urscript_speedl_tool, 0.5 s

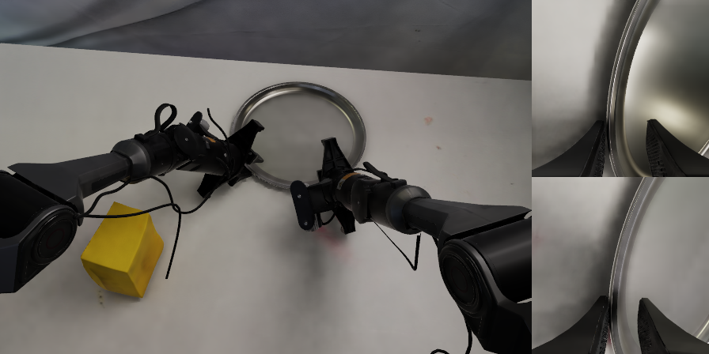R 107 715 429, -19 77 61, -24 -64 73, 19. L -29 713 466, 50 77 39, 61 -63 47, 26. Camera 734, 0 85 52, 100 0 0

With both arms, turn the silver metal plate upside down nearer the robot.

speedl(in_tool([0.000, -0.004, 0.002, 0.05, 0.00, 0.00]), a=5) # right
rq_move(203) # right
speedl(in_tool([0.000, 0.002, 0.004, -0.01, 0.01, 0.00]), a=5) # left
rq_move(192) # left
